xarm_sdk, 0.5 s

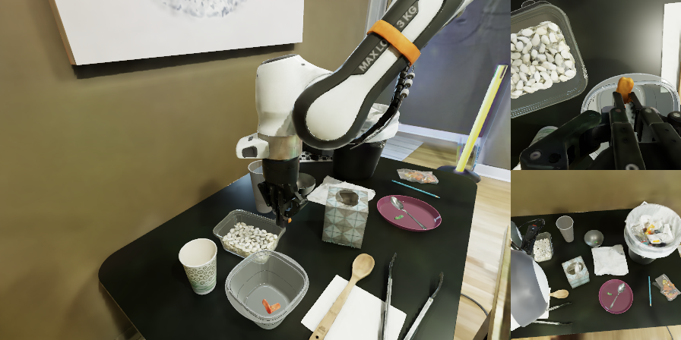R 507 231 178, -4 1 -100, -100 9 4, 10. Camera 214 600 562, 63 -62 -47, -72 -70 -4
arm.set_servo_cartesian([506.7, 231.1, 178.4, 177.5, 0.2, -95.0])
arm.set_gripper_position(95)

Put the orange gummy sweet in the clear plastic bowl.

arm.set_servo_cartesian([464.1, 307.6, 96.6, 180.0, 0.0, -106.3])
arm.set_gripper_position(4)
